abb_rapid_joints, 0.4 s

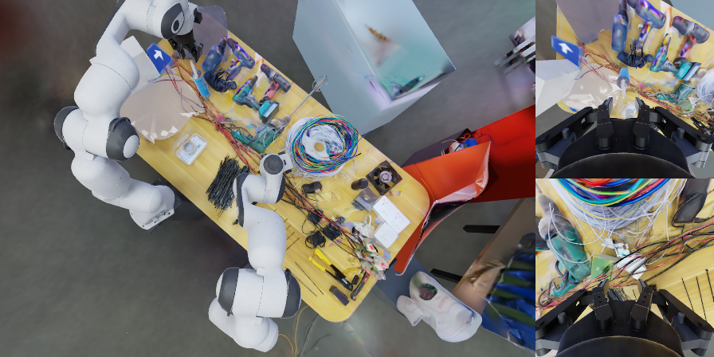R joints 17 18 19 -127 -4 150 17, 460 43 119, 5 12 -99, -39 -91 -13, 58. L joints 30 11 -5 -95 1 96 -47, 522 560 344, -16 -7 -99, 45 -89 0, 44. Camera 294 -117 1406, 11 10 -99, 72 -69 1
T_ROB_R: MoveAbsJ [17.1,17.7,19.3,-126.7,-4.0,149.6,16.6], vmax, fine, tool0;
T_ROB_R: g_MoveTo 57.9;
T_ROB_L: MoveAbsJ [29.7,11.1,-4.6,-94.8,0.8,96.1,-46.8], vmax, fine, tool0;
T_ROB_L: g_MoveTo 44.3;

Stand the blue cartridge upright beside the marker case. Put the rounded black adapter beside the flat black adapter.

T_ROB_R: MoveAbsJ [11.9,16.7,19.2,-128.8,-0.8,151.3,9.2], vmax, fine, tool0;
T_ROB_R: g_MoveTo 57.8;
T_ROB_L: g_MoveTo 44.1;
